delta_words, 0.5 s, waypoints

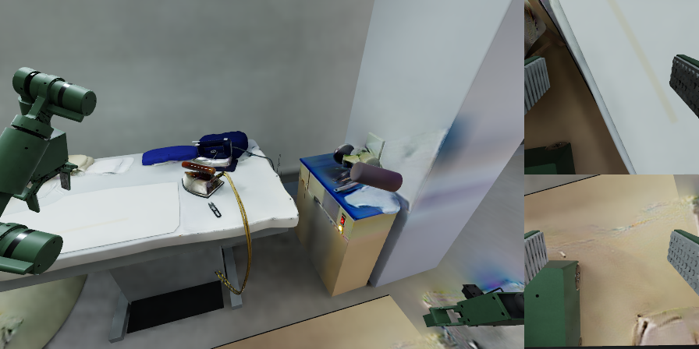R 434 594 258, -1 95 30, 100 1 1, 85. L -596 407 494, -40 91 6, 15 0 99, 85. Base. Head 0 34. Camera 597, 0 55 83, 100 1 0

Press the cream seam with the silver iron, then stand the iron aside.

R right 0 L right 0 B519485481
